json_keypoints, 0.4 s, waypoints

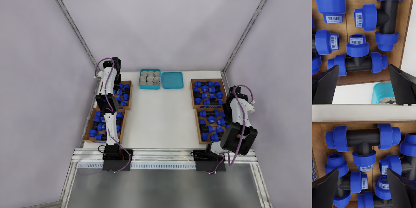R 231 -435 121, -2 -44 -90, -100 -1 2, 75. L 492 349 137, 11 44 -89, 99 3 14, 75. Camera -159 -4 981, 49 5 -87, 1 -100 -5
{"right": {"points": [233.3, -382.0, 228.4, 278.8, -434.3, 119.5, 184.0, -435.5, 121.8]}, "left": {"points": [478.4, 296.2, 244.3, 538.6, 350.2, 143.8, 444.5, 347.5, 130.9]}}

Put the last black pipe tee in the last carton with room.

{"right": {"points": [229.4, -378.8, 250.9, 277.4, -430.0, 142.3, 181.0, -431.3, 143.1]}, "left": {"points": [478.5, 296.1, 244.4, 539.0, 350.1, 143.9, 444.2, 347.3, 130.8]}}
